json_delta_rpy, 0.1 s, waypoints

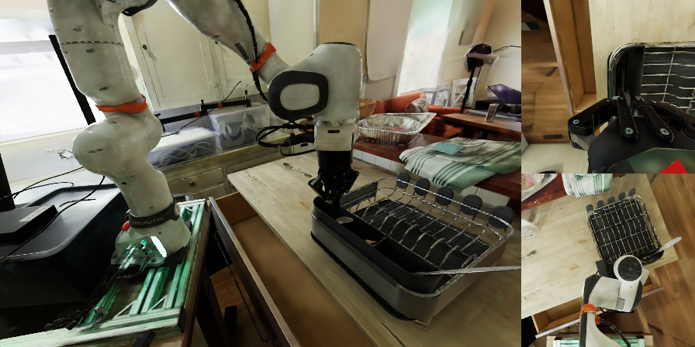R 477 -119 177, 0 -2 -100, 96 28 -1, 11. Camera 282 -537 497, 6 90 -44, 99 -11 -11

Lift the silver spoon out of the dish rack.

{"arm": {"position": {"x": 2.1, "y": 6.9, "z": -3.0}, "rotation": {"roll": 0.9, "pitch": 0.1, "yaw": -0.5}}}
